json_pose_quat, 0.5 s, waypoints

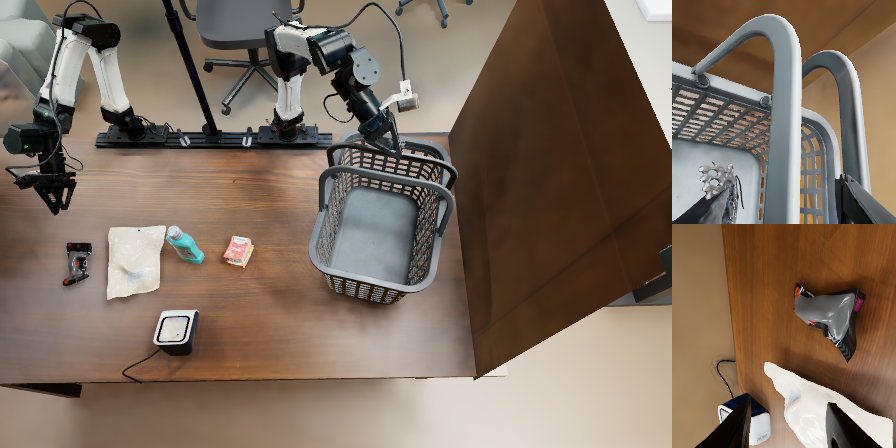R 345 -343 162, 78 2 -62, -62 -1 -78, 37. L 357 533 440, 55 62 -55, 78 -16 60, 50. Camera 919 392 1192, -45 1 -89, 0 100 1
{"right": {"position": [0.345, -0.343, 0.162], "rotation": [0.311, -0.644, 0.630, -0.302], "gripper": 0.037}, "left": {"position": [0.357, 0.533, 0.440], "rotation": [0.010, -0.597, -0.648, -0.473], "gripper": 0.050}}

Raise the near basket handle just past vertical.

{"right": {"rotation": [0.310, -0.644, 0.630, -0.303], "gripper": 0.038}, "left": {"position": [0.332, 0.515, 0.467], "rotation": [0.009, -0.587, -0.644, -0.491]}}
